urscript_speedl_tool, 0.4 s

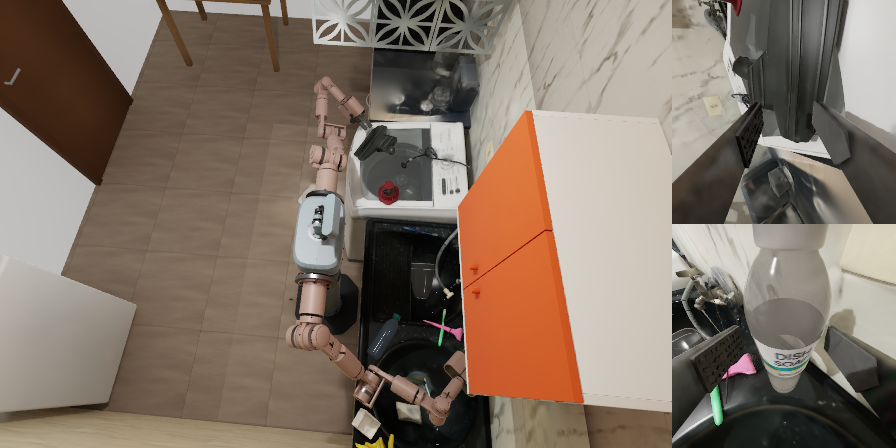R 610 1657 112, 68 45 58, 65 -1 -76, 81. L 176 1680 1317, 69 54 -48, -41 84 35, 49. Camera 1826, 0 92 39, 100 0 0

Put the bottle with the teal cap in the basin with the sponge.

speedl(in_tool([-0.031, -0.108, -0.185, 0.04, -0.43, -0.08]), a=5) # right
rq_move(0) # right
speedl(in_tool([0.000, 0.000, 0.000, 0.00, 0.00, 0.00]), a=5) # left
rq_move(99) # left
